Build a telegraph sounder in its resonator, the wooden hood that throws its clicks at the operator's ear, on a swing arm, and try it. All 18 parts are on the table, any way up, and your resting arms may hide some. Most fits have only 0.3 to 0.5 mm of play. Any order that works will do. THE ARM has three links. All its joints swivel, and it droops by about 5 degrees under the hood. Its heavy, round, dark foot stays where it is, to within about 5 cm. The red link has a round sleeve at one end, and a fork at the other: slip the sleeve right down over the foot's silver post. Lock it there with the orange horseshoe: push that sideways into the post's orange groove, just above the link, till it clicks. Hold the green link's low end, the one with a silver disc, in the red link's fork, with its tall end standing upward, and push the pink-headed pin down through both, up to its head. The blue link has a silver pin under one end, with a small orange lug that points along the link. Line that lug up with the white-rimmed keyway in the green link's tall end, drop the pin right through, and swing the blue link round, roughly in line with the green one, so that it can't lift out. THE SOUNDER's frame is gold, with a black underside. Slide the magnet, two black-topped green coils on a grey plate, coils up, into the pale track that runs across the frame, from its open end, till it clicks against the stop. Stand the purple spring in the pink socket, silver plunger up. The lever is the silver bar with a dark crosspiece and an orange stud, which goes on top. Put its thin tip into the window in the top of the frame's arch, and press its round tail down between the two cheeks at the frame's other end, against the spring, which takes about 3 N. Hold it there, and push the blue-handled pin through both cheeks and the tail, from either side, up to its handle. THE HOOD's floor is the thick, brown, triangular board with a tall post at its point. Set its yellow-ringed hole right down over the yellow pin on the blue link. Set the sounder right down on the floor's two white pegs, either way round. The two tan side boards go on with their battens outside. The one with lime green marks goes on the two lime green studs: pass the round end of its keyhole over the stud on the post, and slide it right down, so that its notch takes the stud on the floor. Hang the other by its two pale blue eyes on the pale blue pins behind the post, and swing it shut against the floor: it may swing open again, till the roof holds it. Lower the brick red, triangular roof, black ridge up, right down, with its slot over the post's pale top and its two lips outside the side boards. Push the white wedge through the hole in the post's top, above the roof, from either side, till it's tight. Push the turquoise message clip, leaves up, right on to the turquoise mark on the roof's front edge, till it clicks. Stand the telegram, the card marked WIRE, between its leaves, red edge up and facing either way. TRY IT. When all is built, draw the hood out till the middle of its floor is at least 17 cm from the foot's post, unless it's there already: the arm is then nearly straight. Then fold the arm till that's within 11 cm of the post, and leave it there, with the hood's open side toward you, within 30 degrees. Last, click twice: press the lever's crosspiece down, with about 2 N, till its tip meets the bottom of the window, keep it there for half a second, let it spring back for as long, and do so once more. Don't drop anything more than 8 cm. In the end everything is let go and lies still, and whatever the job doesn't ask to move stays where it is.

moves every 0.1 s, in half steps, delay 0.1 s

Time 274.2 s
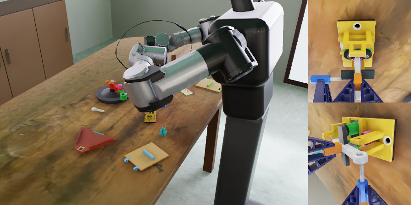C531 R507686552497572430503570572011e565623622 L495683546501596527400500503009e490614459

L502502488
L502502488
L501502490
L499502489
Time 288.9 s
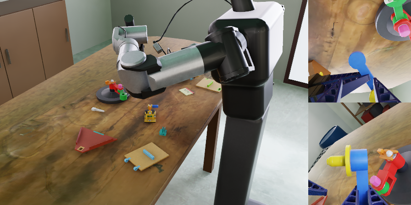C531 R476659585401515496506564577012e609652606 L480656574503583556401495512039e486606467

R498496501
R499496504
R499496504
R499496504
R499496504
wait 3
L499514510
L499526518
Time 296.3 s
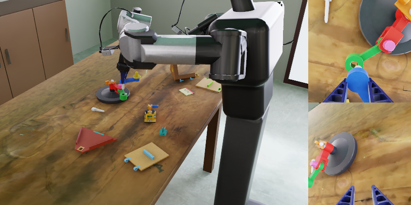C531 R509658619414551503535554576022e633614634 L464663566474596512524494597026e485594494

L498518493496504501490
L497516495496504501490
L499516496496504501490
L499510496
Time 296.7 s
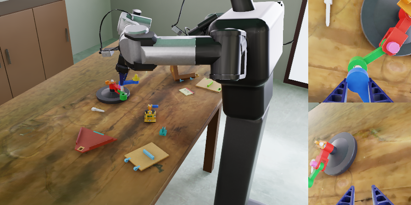C531 R509658619414551503535554576022e633614634 L463666565473596511526497596026e486595494

L501506498
hold
hold
hold
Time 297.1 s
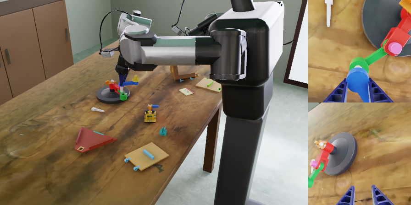C531 R509658619414551503535554576022e633614634 L463667565473596510527497596026e486595495

hold
L507504498500494500490
L511506499499490502490
L513506500499492502490
L507508498
L502512499
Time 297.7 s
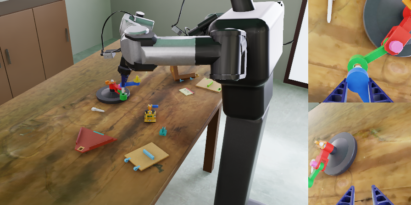C531 R509658619414551503535554576022e633614634 L465668565472596509522497598026e486596495

L501512498
L502512501
L500514500
L500512500
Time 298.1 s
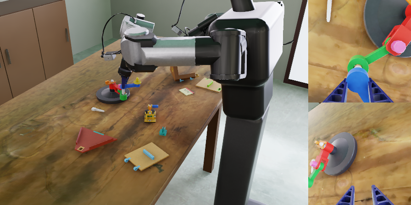C531 R509658619414551503535554576022e633614634 L465670565472596509522497598026e486597495

L498512499
L500514500
L500512500
L500512500
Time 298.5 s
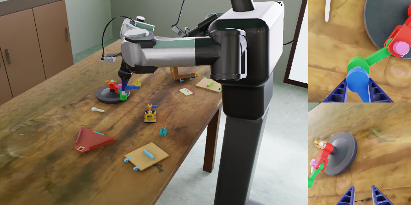C531 R509658619414551503535554576022e633614634 L465673565472596509522497598026e486599495

L500514500
L500512500
L500510500
L500512500
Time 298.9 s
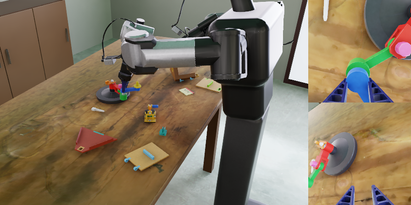C531 R509658619414551503535554576022e633614634 L465675565472596509521497598026e486600496

L500512500
L500512500
L500514500
L500512500
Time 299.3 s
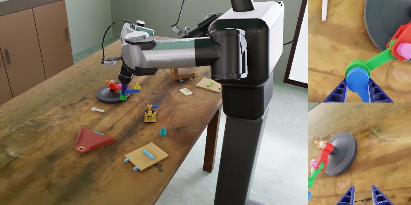C531 R509658619414551503535554576022e633614634 L465678565472596509522497598026e487601496

L501506498
hold
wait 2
L501502498500516500490
L501502498500530500490
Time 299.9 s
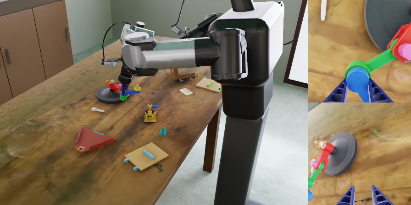C531 R509658619414551503535554576022e633614634 L465678565472595510526498596026e487601495

L506502502500530500490
L512502503500526500490
L515502506501522498490
L515502506501518498490
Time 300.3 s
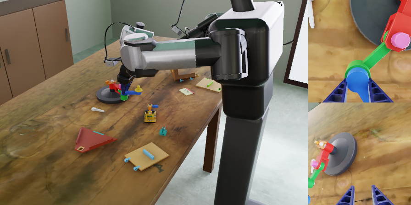C531 R509658619414551503535554576022e633614634 L466678566475595516545497589026e486601493

L511502505500512500490
L511502505500514500490
L513502506498516499490
L511502505500512500490
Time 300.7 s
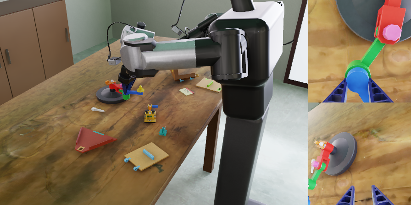C531 R509658619414551503535554576022e633614634 L468678567476595518554497584026e486601492

L513502506500514500490
L513502506498518499490
L509502505498512499490
L511502505501512498490
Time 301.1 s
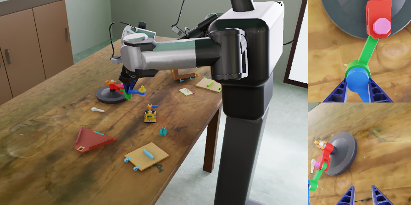C531 R509658619414551503535554576022e633614634 L470678569478595520562498578026e486601492

L514502508501516498490
L511502505498512499490
L511502505498514499490
L512502508500516500490e501510502
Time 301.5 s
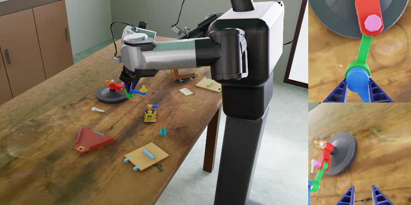C531 R509658619414551503535554576022e633614634 L472678571480595523571498571026e486601493

L510502507500512500490e502510501
L512502508499514498490
L512502508499516498490
L510502507498512499490
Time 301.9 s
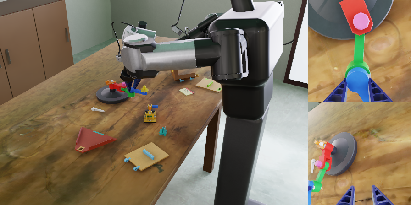C531 R509658619414551503535554576022e633614634 L474678573483595525578497563026e486602493

L512502510500514500490
L514502510500516500490
L510502507499512498490
L510504509499514498490
